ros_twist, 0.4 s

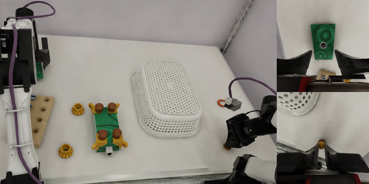R 160 -347 34, 42 22 -88, 41 -91 -3, 22. L 524 364 37, 47 9 -88, 18 -98 0, 90. Camera -249 190 731, 66 -24 -71, -15 -97 19

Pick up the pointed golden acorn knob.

right_twist: {linear: {x: 0.148, y: 0.093, z: 0.159}, angular: {x: -0.06, y: -0.07, z: -0.20}}
right_gripper: {position: 0.000}
left_twist: {linear: {x: 0.021, y: 0.004, z: -0.038}, angular: {x: 0.01, y: 0.00, z: 0.00}}
left_gripper: {position: 0.091}
